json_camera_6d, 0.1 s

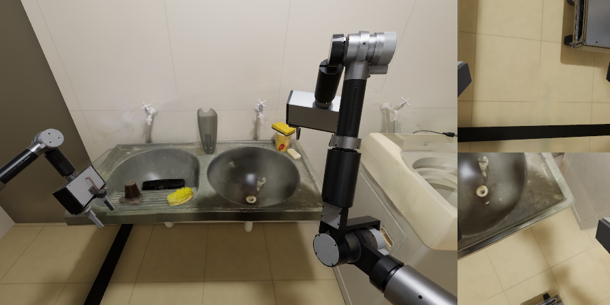R 245 -39 624, 21 47 86, 91 23 -35, 82. L -422 215 747, 42 83 37, 8 37 -93, 82. Base. Camera 704, 0 -83 -56
{"right": {"position": [0.245, -0.039, 0.624], "rotation": [0.362, -0.854, 0.373, 0.907, 0.231, -0.351], "gripper": 0.082}, "left": {"position": [-0.422, 0.215, 0.747], "rotation": [0.904, -0.419, -0.084, 0.083, 0.366, -0.927], "gripper": 0.082}, "base": [0.000, 0.000, 0.000]}

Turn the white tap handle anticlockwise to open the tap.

{"right": {"position": [0.245, -0.038, 0.624], "rotation": [0.364, -0.853, 0.373, 0.907, 0.233, -0.352], "gripper": 0.082}, "left": {"position": [-0.422, 0.215, 0.747], "rotation": [0.904, -0.420, -0.086, 0.082, 0.367, -0.927], "gripper": 0.082}, "base": [0.009, -0.005, 0.007]}
